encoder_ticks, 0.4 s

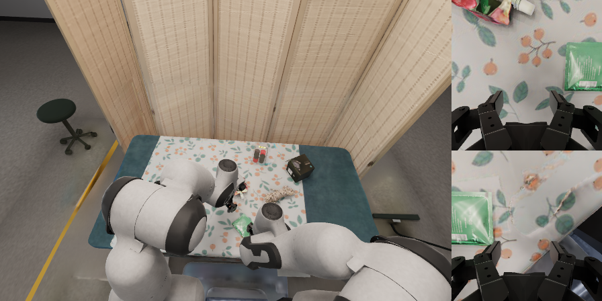R joints 1 -10 41 -171 22 161 19, 257 -70 63, -1 0 -100, -69 -72 1, 64. L joints 4 7 -24 -148 6 153 -26, 416 91 78, -1 0 -100, -70 -71 0, 60. Camera -64 79 1068, 64 3 -77, 8 -100 3
2055,1929,2513,107,2302,3877,2262,64,2091,2122,1779,367,2119,3787,1755,60

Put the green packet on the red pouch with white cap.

2006,1978,2542,121,2226,3915,2316,64,2068,2164,1789,355,2166,3845,1695,60
